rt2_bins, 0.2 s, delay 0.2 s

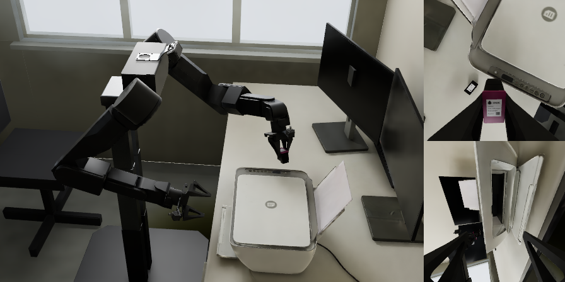R 330 -225 129, 97 -3 -24, -24 0 -97, 98. L 609 14 198, 20 -41 -89, -90 -43 0, 29. Base. Camera 468 -1539 1310, -7 82 -56, 100 8 0

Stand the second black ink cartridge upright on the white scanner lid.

0 128 128 128 128 128 128 1 124 101 129 127 126 127 195 128 128 128
